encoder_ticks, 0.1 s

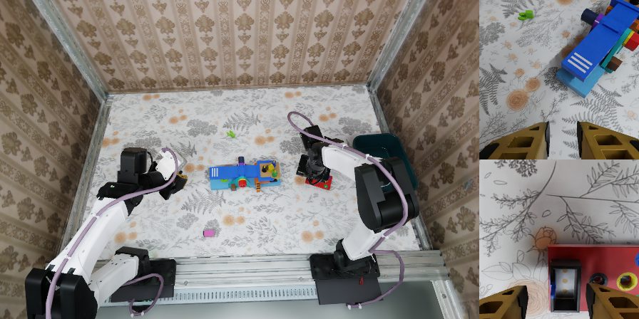R joints 11 97 53 -35 5 33, 309 -247 30, 20 -6 -98, -35 -94 -2, 43. L joints -13 58 36 -26 27 28, 261 179 150, 50 -56 -67, -74 -67 0, 21. Camera -138 -9 939, 49 1 -87, -3 -100 -2
2178,3147,2650,1647,2109,2428,43,1900,2710,2462,1750,2361,2362,21

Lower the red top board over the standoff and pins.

2169,3166,2645,1654,2105,2426,44,1900,2710,2462,1750,2361,2362,20
